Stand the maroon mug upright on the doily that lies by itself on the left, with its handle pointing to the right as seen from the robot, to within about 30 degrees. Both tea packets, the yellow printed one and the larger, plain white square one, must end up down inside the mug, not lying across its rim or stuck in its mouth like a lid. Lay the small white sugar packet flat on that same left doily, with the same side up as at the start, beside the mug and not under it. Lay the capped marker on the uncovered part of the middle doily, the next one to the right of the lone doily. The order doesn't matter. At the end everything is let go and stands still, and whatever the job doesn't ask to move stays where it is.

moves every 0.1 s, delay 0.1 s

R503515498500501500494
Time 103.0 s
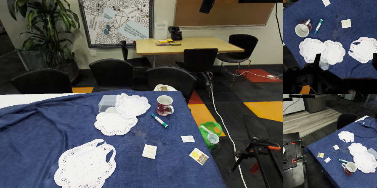C534 R539506348486598513458506410088e659443290

R507529497499503499494
R509542496499504499500
R508536497499504500500
R509537497500504500500
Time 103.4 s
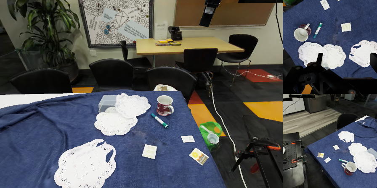C534 R541514347489599511456505410082e659443290

R510538497500505501500
R511542497500505501500
R510534498500504501500
R512535498500505501500
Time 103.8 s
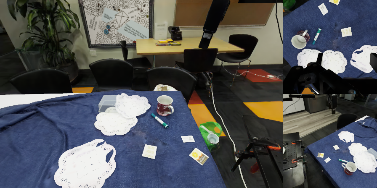C534 R543526345490599510454505412082e659443290

R512536499500505501500
R513541498500506500500
R511533499500505500500
R510535499500505500500
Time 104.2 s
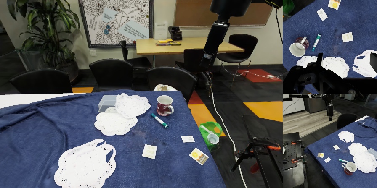C534 R546537344492599509450504413082e658443290

R509538500501505501500
R509544499500505500500
R508537500500504500500
R508538500500504500500
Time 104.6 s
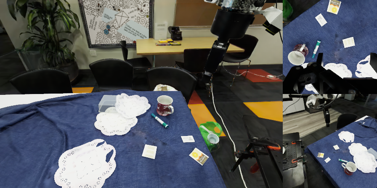C534 R549549342493599508447503415082e657442291

R508539500500505500500
R509544500500506500500
R508536500500505500500
R508538500500505500500
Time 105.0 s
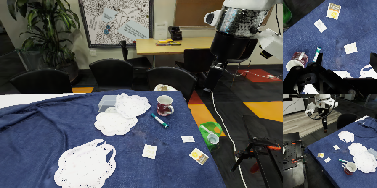C534 R552560341494600507444503417082e654442292

R508539500500505500500
R509544499500505500500
R507537500500504500500
R507539500500504499500
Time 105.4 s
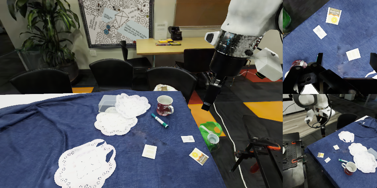C534 R555572340495600506441502419082e648442294

R507540500500505499500
R508545499500505499500
R507538500500504500500
R507540500500504500500
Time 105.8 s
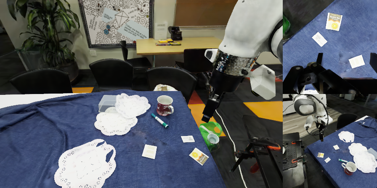C534 R558583339496600505438502421082e641442298

R508541500500505500500
R509546499500505499500
R507538499500504499500
R507540499500504499500
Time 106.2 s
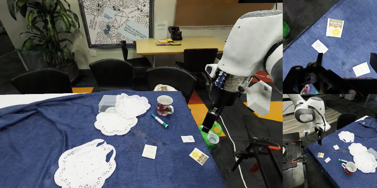C534 R561595338497600504435501424082e632444302

R507542499500504500500
R508546499499505500500
R507539500499504500500
R507541500499504500500
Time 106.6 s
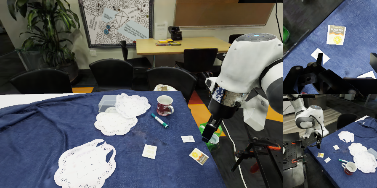C534 R563606336498600503433501426082e622448307

R507543499499505500500
R507547499499505500500
R505540500499504500500
R505541502499504499500
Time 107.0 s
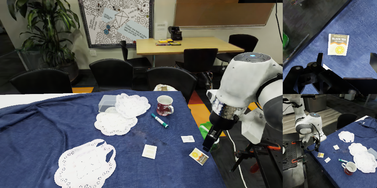C534 R567617334499600502430501428082e612453312

R503539503500505500500
R502537504500505500500
R502534504500504500500
R500527504500504500500
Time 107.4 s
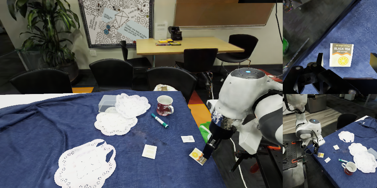C534 R569627333500600501428501430082e602460316

R498522505500503501500
R498518505500503501500
R498515505500503501500
R498514505500503501500
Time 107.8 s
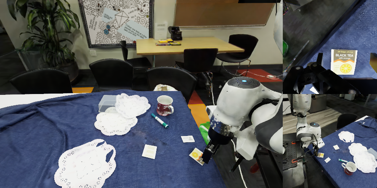C534 R570634333501600500428501431082e597466319

R497513504500503501500
R497513504500503501500
R497513503500503501500
R497510503500503501500
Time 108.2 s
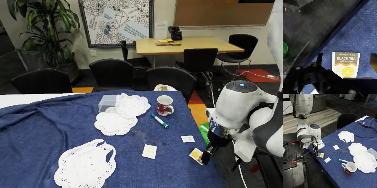C534 R570637333501600500427501432082e595468320

R497507504500503501500
R497505504500503501500
R496503504500503502500
R496502503500503502500
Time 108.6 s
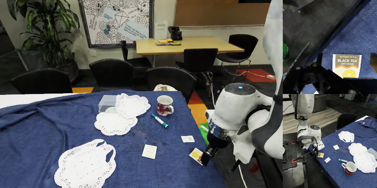C534 R570639333502600500427501432082e593470321

R497501503
R497501502
R498501500
R498501499
